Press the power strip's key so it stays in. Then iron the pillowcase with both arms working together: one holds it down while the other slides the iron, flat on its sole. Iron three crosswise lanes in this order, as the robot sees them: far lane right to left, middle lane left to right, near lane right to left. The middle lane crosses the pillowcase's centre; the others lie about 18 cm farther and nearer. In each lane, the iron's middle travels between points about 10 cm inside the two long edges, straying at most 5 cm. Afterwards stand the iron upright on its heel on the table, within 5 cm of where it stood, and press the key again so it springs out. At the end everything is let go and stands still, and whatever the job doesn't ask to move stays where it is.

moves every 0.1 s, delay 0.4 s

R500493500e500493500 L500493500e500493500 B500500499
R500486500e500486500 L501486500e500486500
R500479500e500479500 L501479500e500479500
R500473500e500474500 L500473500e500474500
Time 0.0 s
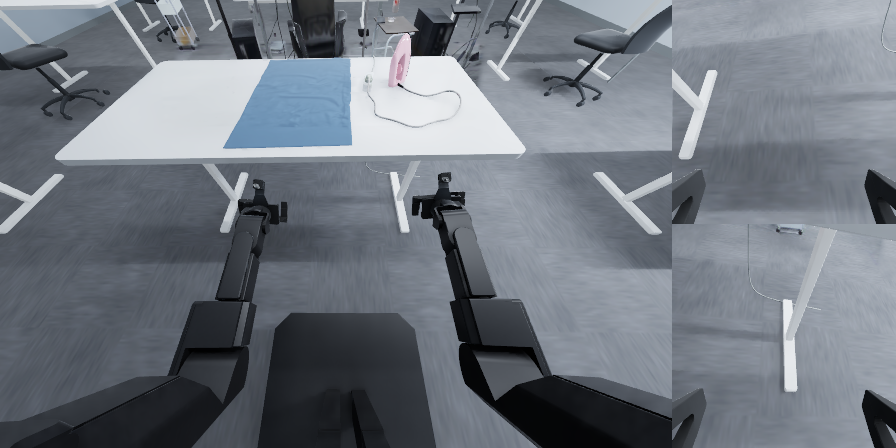C559 R575629357512549586598482496099e578609238 L436634355492554584599513500099e429609237

R500469500e500469500 L500469500e500469500
R500465500e500465500 L501465500e500465500
R500462500e500462500 L501461501e500462500
R499457501e499458500 L500457502e500458500
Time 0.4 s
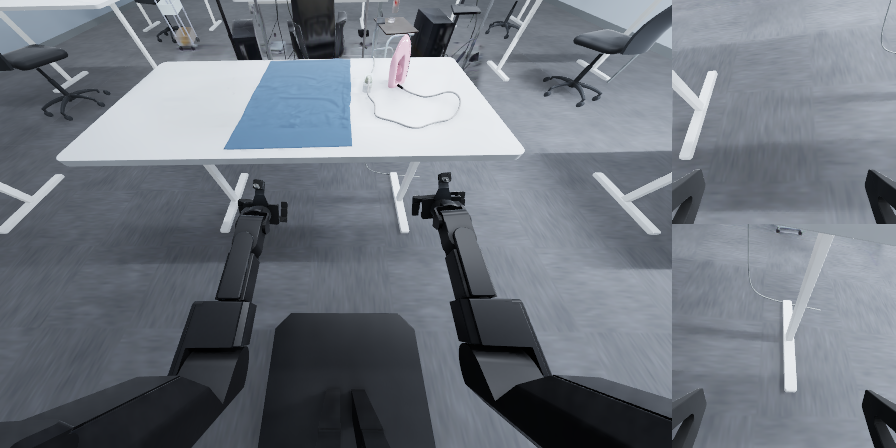C559 R575628357512549586598482496099e578608238 L436633355493554584599513500099e429609237

R500456502e499454500 L500458501e500454500
R501456502e499450500 L499457501e500450500
R501455502e499446500 L500457501e501446500
R500455503e498442500 L500457502e503442500
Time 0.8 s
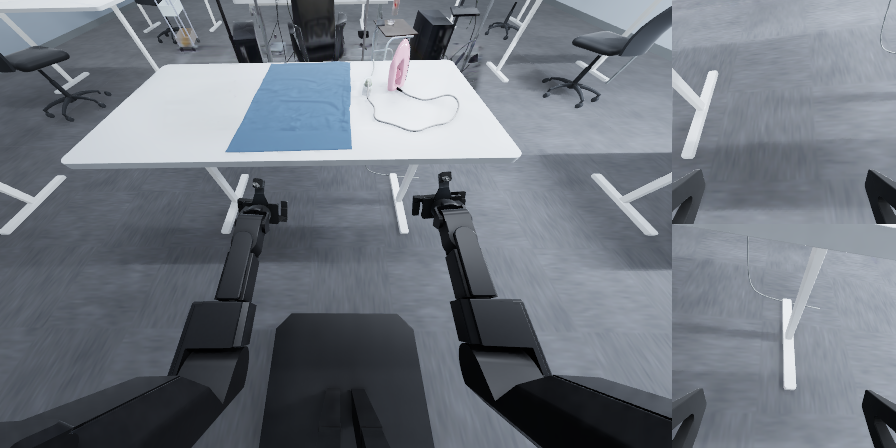C559 R578622353512551585598482497099e582603235 L440627351492555583599513501099e433604234

R499454503e496439500 L500457502e504439500
R499455503e495435499 L500456503e505435499
R499462503e494439498 L500462503e506438499
R499469503e492442498 L500468503e507442499
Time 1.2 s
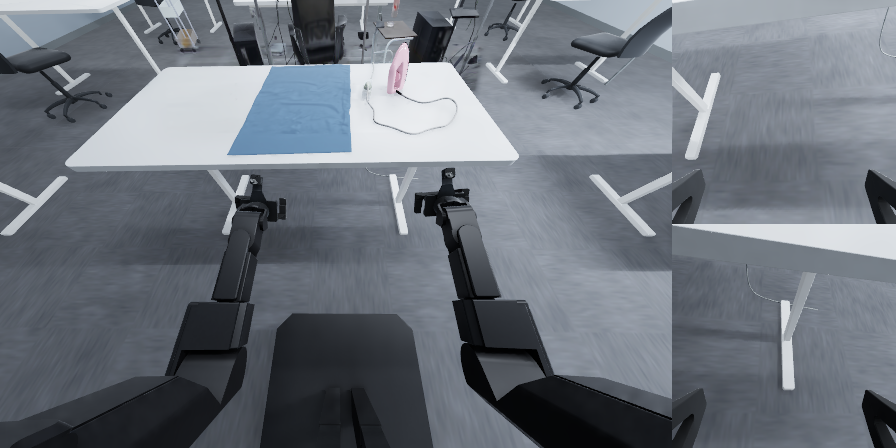C559 R578621351513551585598482495099e582606233 L440626349492555583599513500099e431607233

R499468502e491439497 L500468502e508438498
R500471501e491442497 L499472501e508441498
R500467502e491438497 L500467502e508437498
R500470501e491441497 L499471501e508440498
